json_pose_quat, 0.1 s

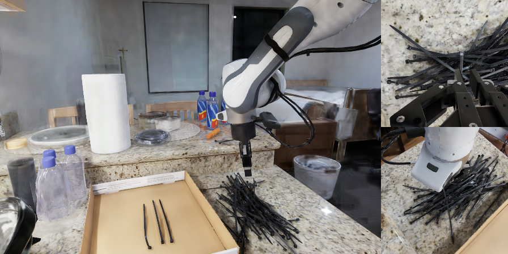R 533 -14 92, -9 -12 -99, -80 61 -1, 15. Camera 12 449 417, 87 -43 -25, -45 -89 -2
{"arm": {"position": [0.533, -0.014, 0.092], "rotation": [0.066, 0.442, -0.894, 0.036], "gripper": 0.015}}

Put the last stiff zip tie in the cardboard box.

{"arm": {"position": [0.532, -0.015, 0.081], "rotation": [0.065, 0.441, -0.894, 0.036]}}
